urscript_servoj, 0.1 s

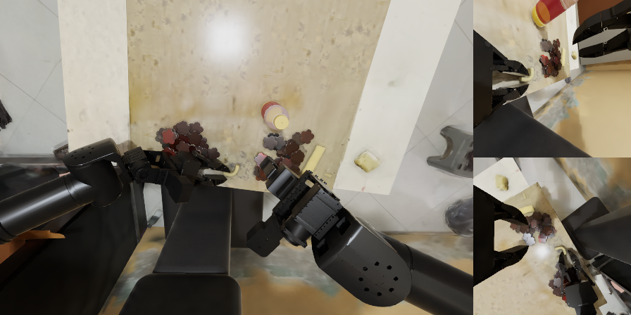R joints -49 -71 82 -137 29 14 77, 244 -205 125, -6 4 -100, 60 80 -1, 51. L joints -39 39 -92 -95 18 -3 -33, 190 -68 22, -29 -79 -53, -94 35 0, 21. Camera 460 -101 695, -31 -1 -95, 2 -100 0
servoj([-0.8546, -1.2456, 1.4340, -2.3990, 0.5137, 0.2424, 1.3370]) # right
rq_move(116) # right
servoj([-0.6780, 0.6828, -1.6110, -1.6510, 0.3130, -0.0446, -0.5814]) # left
rq_move(198) # left

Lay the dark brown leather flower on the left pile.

servoj([-0.8547, -1.2456, 1.4334, -2.3990, 0.5126, 0.2415, 1.3363]) # right
rq_move(113) # right
servoj([-0.6782, 0.6807, -1.6115, -1.6515, 0.3124, -0.0429, -0.5815]) # left
rq_move(184) # left
